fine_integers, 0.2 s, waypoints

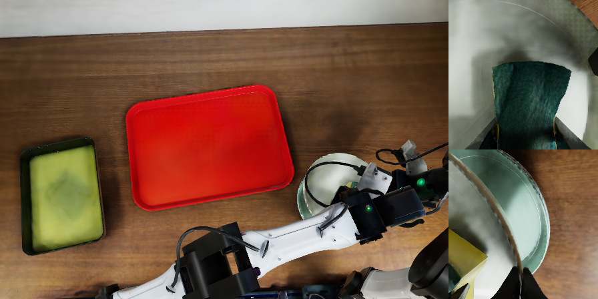R 212 -345 96, 5 35 -93, -15 -92 -36, 3. L 199 -269 101, 38 -25 -89, -52 -86 2, 36. Camera 27 26 909, 36 -2 -93, -5 -100 0
21160,-34463,9593,-27674,2249,-324,342,19942,-26915,10075,28121,-7758,6725,3619

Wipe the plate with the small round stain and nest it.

21055,-34721,9653,-27884,2228,-284,0,23121,-27434,9287,28738,-7425,6514,3188
